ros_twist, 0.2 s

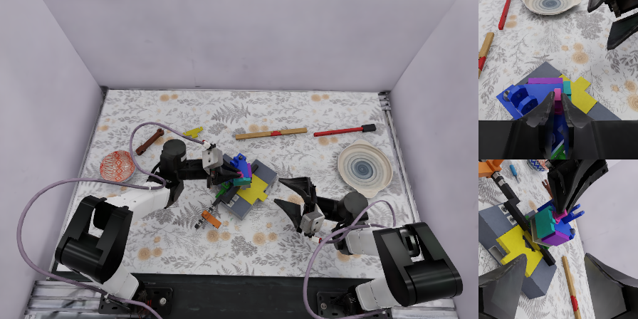R 282 -96 151, 18 98 1, 58 -12 81, 65. L 342 29 147, 13 -98 -13, -99 -13 -2, 7. Camera -5 10 909, 46 2 -89, 2 -100 0

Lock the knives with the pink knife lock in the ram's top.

right_twist: {linear: {x: 0.000, y: 0.000, z: 0.000}, angular: {x: 0.00, y: 0.00, z: 0.00}}
right_gripper: {position: 0.064}
left_twist: {linear: {x: -0.006, y: -0.001, z: -0.002}, angular: {x: -0.01, y: -0.01, z: 0.16}}
left_gripper: {position: 0.000}
